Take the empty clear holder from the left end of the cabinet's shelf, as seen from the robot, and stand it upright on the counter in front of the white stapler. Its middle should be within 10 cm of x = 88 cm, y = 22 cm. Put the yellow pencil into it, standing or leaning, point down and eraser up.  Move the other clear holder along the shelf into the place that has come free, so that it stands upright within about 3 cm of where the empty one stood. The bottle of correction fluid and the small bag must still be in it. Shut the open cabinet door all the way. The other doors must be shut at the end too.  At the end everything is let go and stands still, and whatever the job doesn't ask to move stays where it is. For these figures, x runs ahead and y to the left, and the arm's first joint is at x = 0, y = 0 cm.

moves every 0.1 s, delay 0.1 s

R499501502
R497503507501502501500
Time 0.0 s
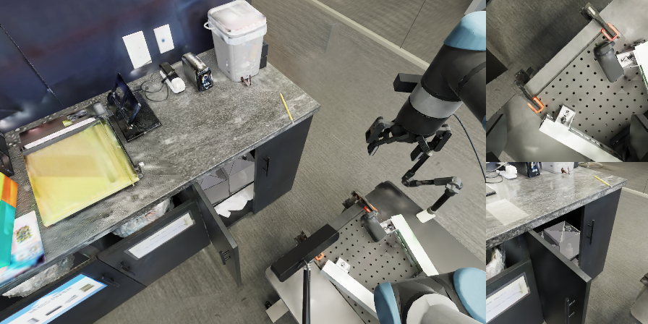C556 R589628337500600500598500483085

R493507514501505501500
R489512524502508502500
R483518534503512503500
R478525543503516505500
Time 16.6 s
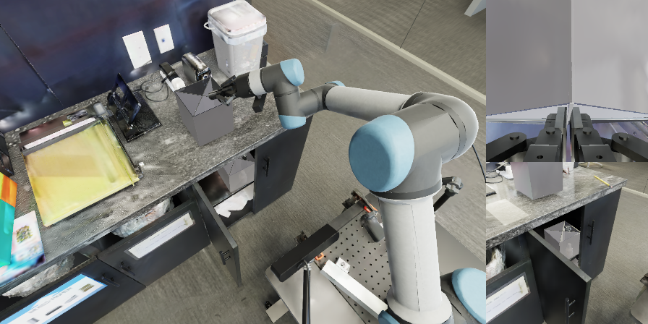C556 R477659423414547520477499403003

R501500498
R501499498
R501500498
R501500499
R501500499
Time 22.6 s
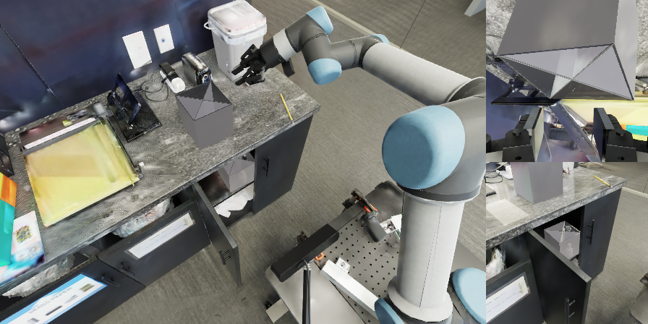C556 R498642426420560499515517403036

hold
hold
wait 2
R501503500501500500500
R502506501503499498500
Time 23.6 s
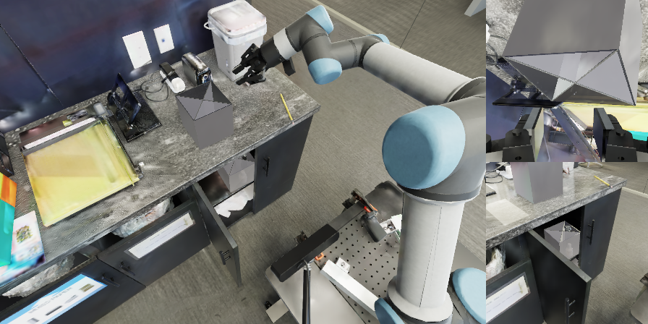C556 R499643428422563501517523404036

R522543509517487486500
R527549510519484483500
R532554510520481481500
R536558510521478479500
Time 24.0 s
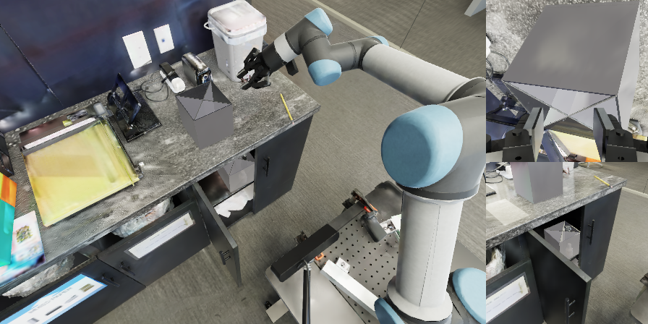C556 R504650430428570503529533410036

R540561510521475477500
R543563509521472476500
R547563507521470475500
R550563506519467474500
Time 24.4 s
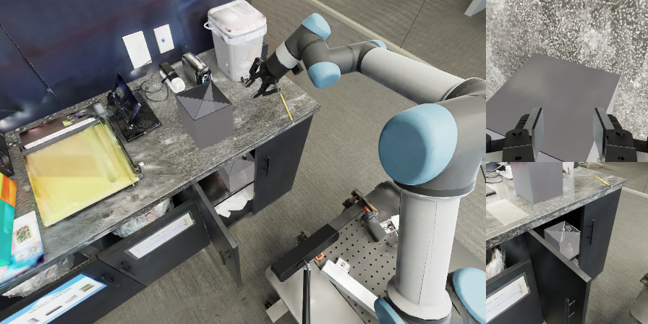C556 R512663433441581504552542425036

R552561504518465474500
R554559503515463473500
R555556501513462474500
R555552500511462474500
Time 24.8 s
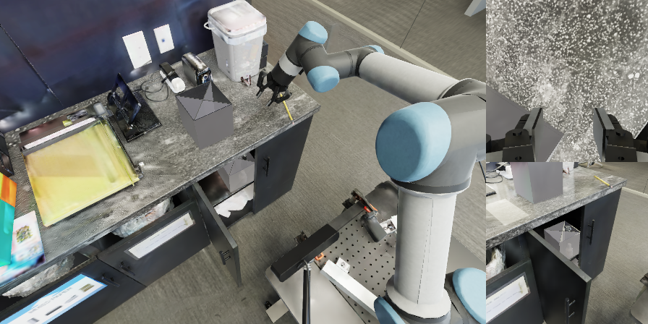C556 R524676434458591505578538450036

R554549499509462475500
R553545498506463476500
R550541497504464478500
R547536496502466479500
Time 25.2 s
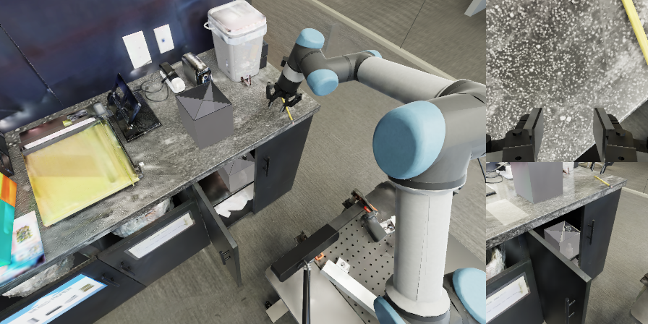C556 R537686435477597504595524481036

R543532495501469481500
R539528495499472483500
R533524495499476486500
R527520496498481489500
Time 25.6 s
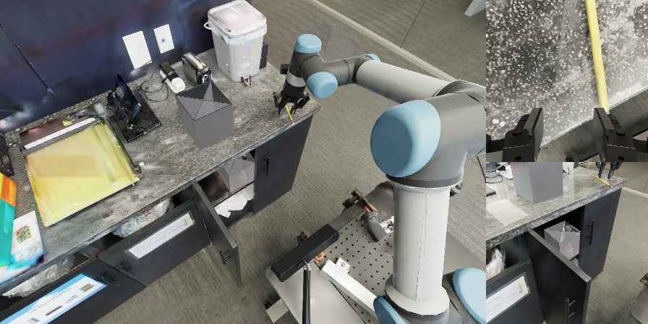C556 R547693435492600502599508507036

R520516496498486492500
R514513496498491495500
R509510496498495497500
R505508497498497498500
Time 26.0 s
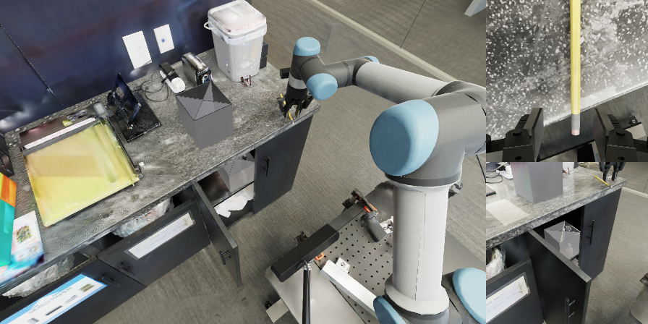C556 R552695435499600502598501520036

R503508497
R503507497
R502507497
R502505498
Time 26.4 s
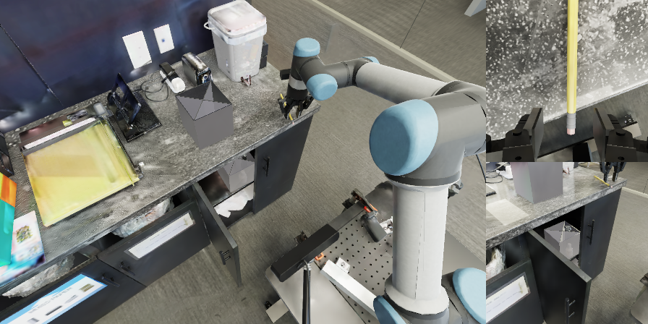C556 R552696434499600501598500521036

R501504498
R501503499
hold
hold
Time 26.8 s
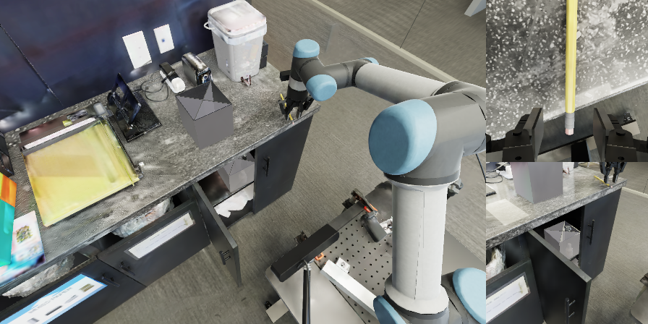C556 R553697434500600500598500522036

hold
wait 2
R500500501500501500492
R500501501500501500492
R500502501500501500492
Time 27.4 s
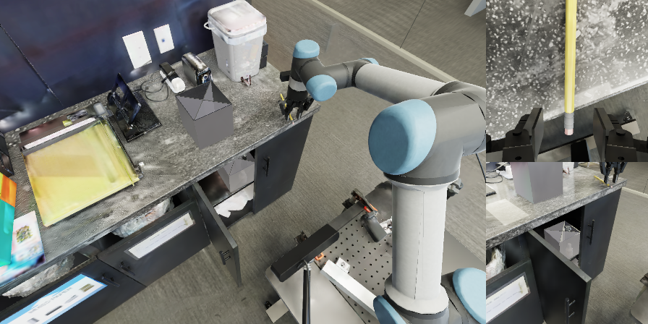C556 R553698434500600500598500522036

R500502502
R500502502
R500503503
R499503503
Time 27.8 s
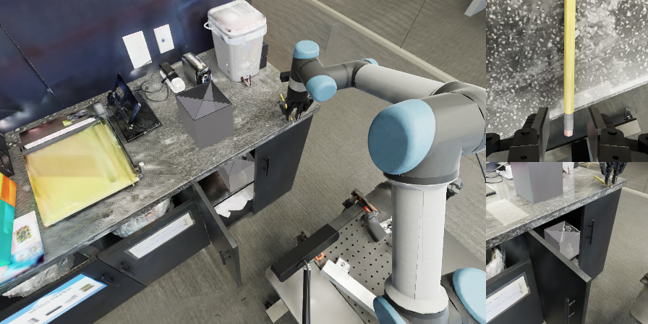C556 R553698434500600499598500521028

R499503503
R499502504
R499502504
R500502504
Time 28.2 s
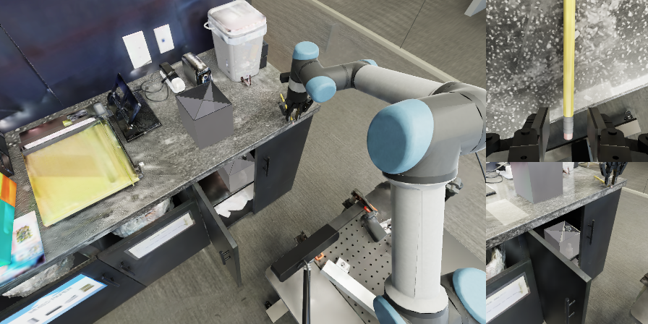C556 R553700434500600499598500521028

R500502504
R500502503
R499502503
R499502502
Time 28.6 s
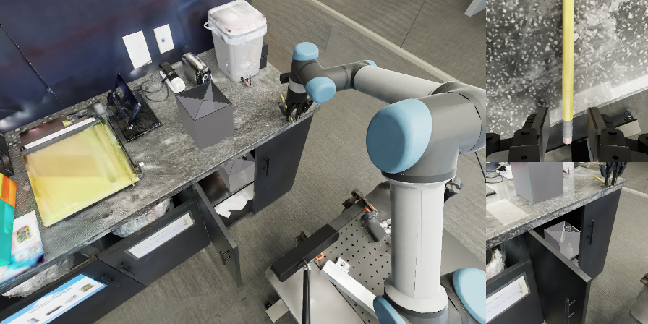C556 R553700434500600499598500521028

R499502502
R499503502
R499503501
R500504501
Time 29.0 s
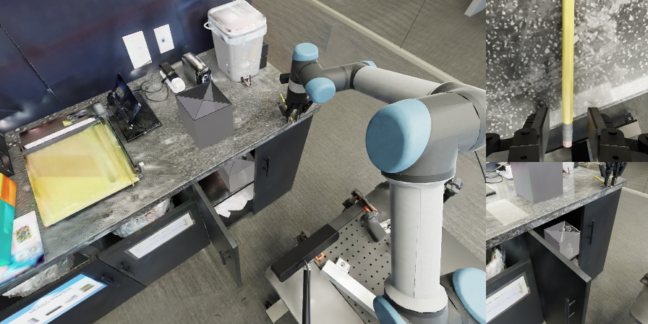C556 R553701435500600499598500521028

R500504501
R500504500
R500500500
hold
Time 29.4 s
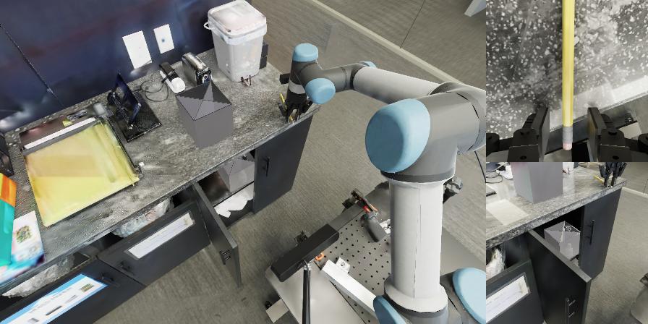C556 R553701435500600500598500521028

R500499499
R500498499
R500498499
R500498499
R500498499500500500472
R500498499500500500472
R500498499500500500472
R500498499
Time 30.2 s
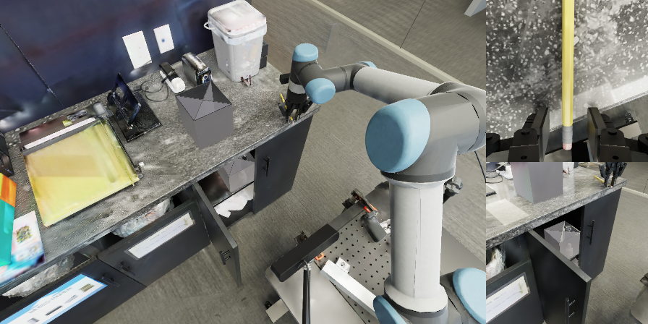C556 R553701435500600500598500521015

R500498499500500500485
R500496498500500500493
R500496499500500500493
R500496499500500500493
R500496500
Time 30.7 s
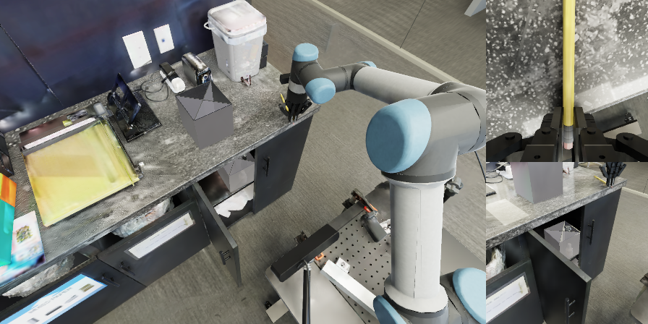C556 R553701434500600499598500521008

R500496500
R500496501
R500496501
R500486501
R500476501
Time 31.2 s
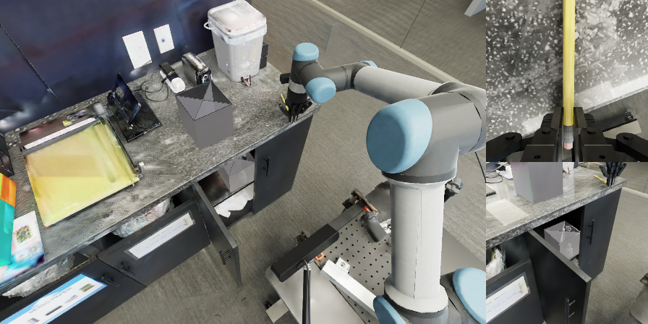C556 R553700434500600499598500521008

R489465499496506504493
R478458496492511508493
R467453494488516512493
R460450493485520514493
